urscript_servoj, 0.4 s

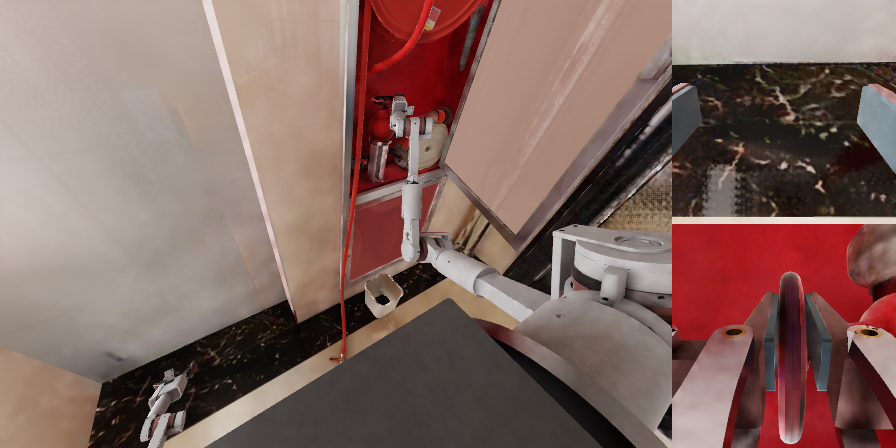R joints 151 -78 -74 -81 -25 53 97, 827 -680 1254, 79 -62 0, 0 0 -100, 14. L joints -92 -98 85 -50 29 5 -19, 641 405 416, 73 2 -68, 0 -100 -2, 78. Torso joints 490. Base. Head -29 41. Camera 102 -27 1452, 66 -35 -66, -47 -88 0
servoj([2.6400, -1.3550, -1.2927, -1.4142, -0.4362, 0.9182, 1.6950]) # right
rq_move(210) # right
servoj([-1.6029, -1.7030, 1.4774, -0.8811, 0.5017, 0.0873, -0.3279]) # left
rq_move(0) # left
set_torso([0.490])
set_base([0.000, 0.000, 0.0000])
set_head([-0.4985, 0.7194])

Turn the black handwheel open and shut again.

servoj([2.6037, -1.2303, -1.2625, -1.4220, -0.0650, 0.9150, 1.5156]) # right
rq_move(255) # right
set_head([-0.4968, 0.7208])
